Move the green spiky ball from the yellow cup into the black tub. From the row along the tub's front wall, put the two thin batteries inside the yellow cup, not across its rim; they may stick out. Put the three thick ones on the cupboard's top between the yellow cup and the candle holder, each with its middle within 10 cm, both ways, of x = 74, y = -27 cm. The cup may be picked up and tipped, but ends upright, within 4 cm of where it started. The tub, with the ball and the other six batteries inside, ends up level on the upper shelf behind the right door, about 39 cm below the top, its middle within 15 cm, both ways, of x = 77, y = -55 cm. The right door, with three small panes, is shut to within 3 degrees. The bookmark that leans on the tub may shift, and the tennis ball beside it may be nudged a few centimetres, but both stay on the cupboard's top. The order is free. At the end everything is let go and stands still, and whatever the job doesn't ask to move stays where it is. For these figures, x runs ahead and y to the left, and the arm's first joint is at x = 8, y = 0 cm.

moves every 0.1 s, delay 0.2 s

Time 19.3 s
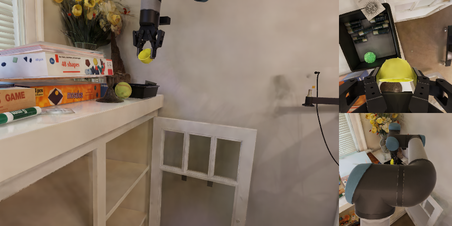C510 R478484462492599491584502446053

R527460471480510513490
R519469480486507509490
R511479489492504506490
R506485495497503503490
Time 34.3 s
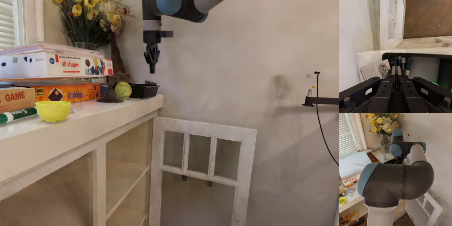C510 R481500489505598517469518406001

R501503500
hold
hold
hold
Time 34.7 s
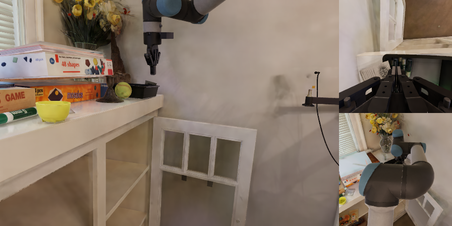C510 R481501489506598517469518406001

hold
R503502503
R506504507
R510507511
R512509514
R513510515501500499499
R514511516
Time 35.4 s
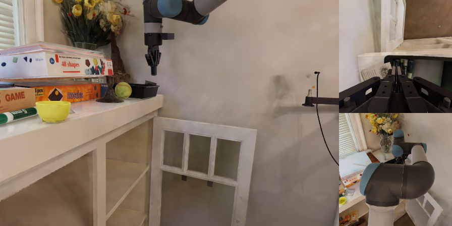C510 R483502491506598517469518407001

R514511516
R514511516
R514511516502500500499
R514511517
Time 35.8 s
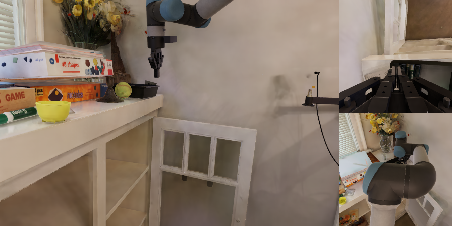C510 R486504495506598517469519407001

R514511517
R515512516
R513514515
R510515514501500499499
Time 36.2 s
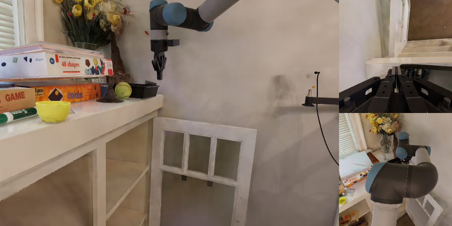C510 R489506499506598519469520407001

R506518512
R502520510
R500520510
R498521509
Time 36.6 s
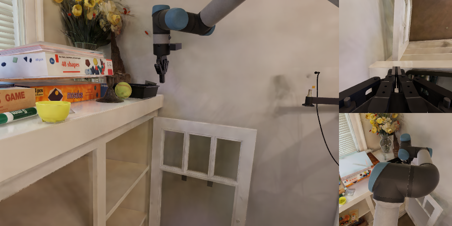C510 R492510502507598519469520407001

R496520509
R494518509
R490514509
R486510509
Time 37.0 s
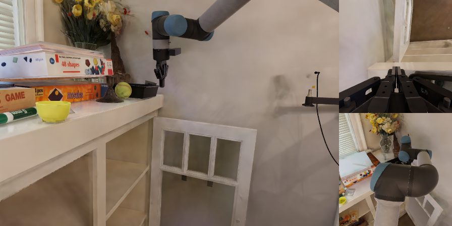C510 R491515504507598519469521407001

R482506509
R479503508
R477501507
R476500507
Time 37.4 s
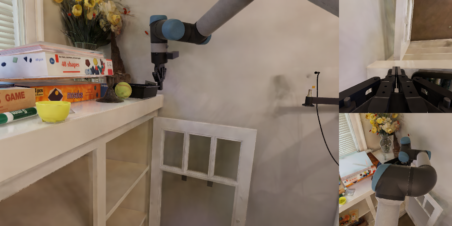C510 R488518506507598520469521407001

R475500507
R475499507
R475499507
R475499506
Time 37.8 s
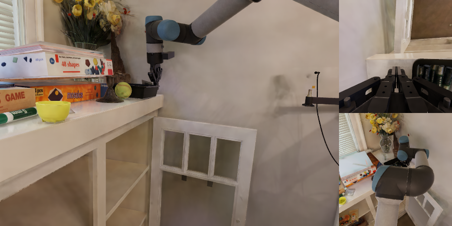C510 R482518508507598520469521407001

R475499506
R475500506
R475500506
R475500506
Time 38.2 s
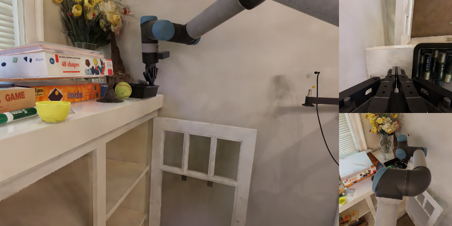C510 R478518510507598520469521407001

R480499505
R486499503
R495489499
R503480496
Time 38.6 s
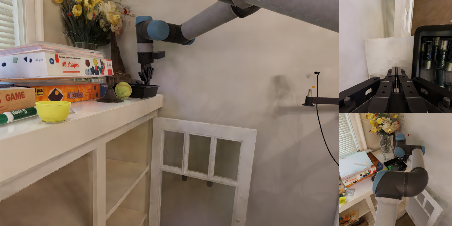C510 R473518511507598520469521407001

R509471492499499501499
R513463489498499501499
R515459485495500502499
R517457482493500503499
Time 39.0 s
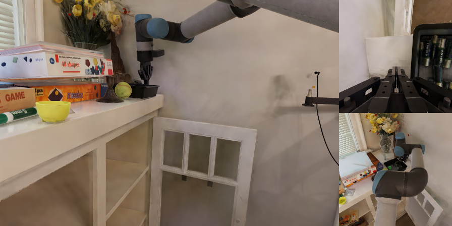C510 R474515510507598519470520407001

R513465485494500503499
R509474489496500502499
R505482493
R503488497
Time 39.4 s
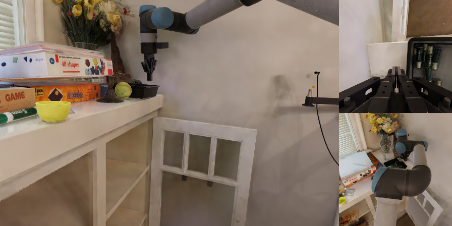C510 R477506506505599514469515406001

R501491498
R501493499
R500494500
R500495500
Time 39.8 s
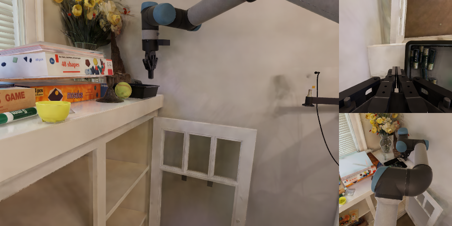C510 R478505506505599513469514406001

R500497500
hold
hold
hold
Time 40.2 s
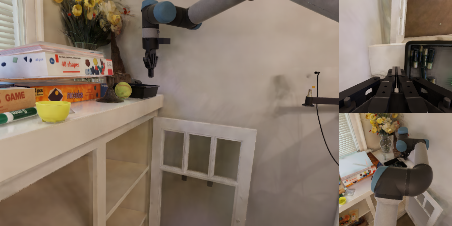C510 R478503506505599513469514406001

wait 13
R498508485494500502499
R496519457484500505499
R494523443479500507499
R495517449482500506499
R497509463487500505499
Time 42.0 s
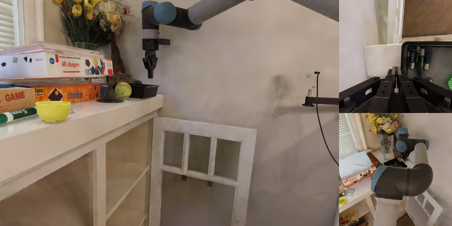C510 R477507500503600506469507405001

R498501479493500503499
R499497490496500502499
R500495495
R500494498
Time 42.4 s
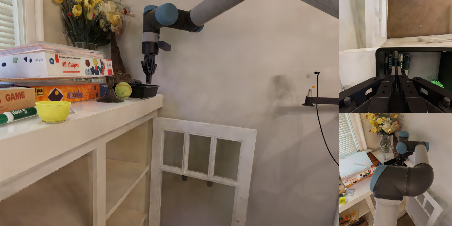C510 R476511492499600495469495405001

R500494499
R500495500
R500497501
hold
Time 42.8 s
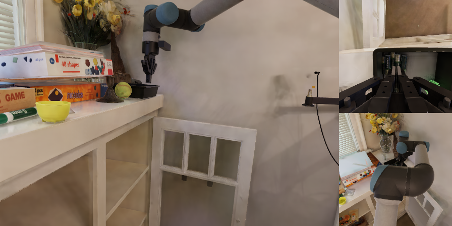C510 R476510491498600494469494405001

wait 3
R500506501
R499511501499500500499
R499517500
R499522499497500501499
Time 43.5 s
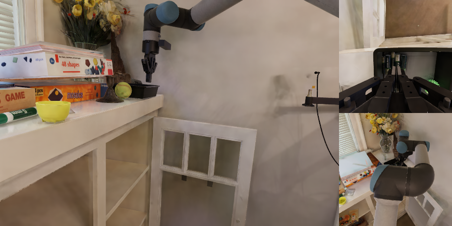C510 R476509491498600495469494405001

R499526499497500501499
R500528499496500501499
R500529499496500501499
R500530498496500501499
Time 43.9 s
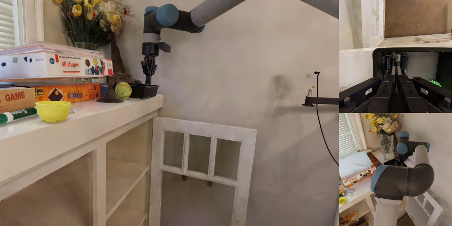C510 R476513491497600493469493405001

R500528498497500501499
R500525498
R500521498
R500516498
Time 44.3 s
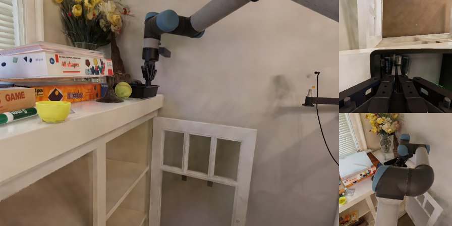C510 R476518491496600491469490405001

R500513498
R500511498
R500509495
R499509492
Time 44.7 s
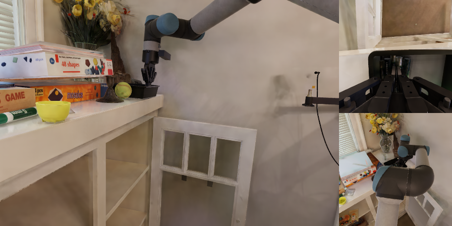C510 R476519491496599491469490405001

R498508489
R496505487
R495502486
R494502485
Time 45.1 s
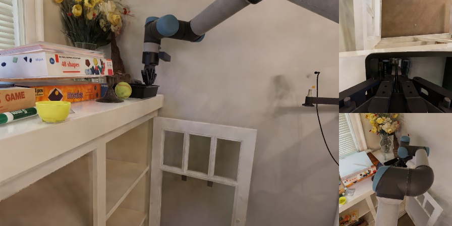C510 R476521490496599490469490405001

R494502484
R494502484
R494502483
R494502483
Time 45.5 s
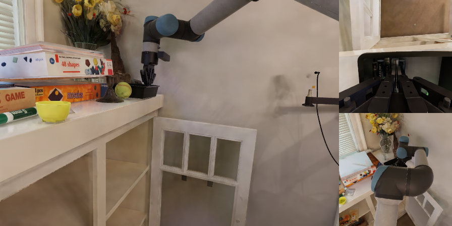C510 R475521488496599490469490405001

R494502483
R494502483
R494502483
R494501483
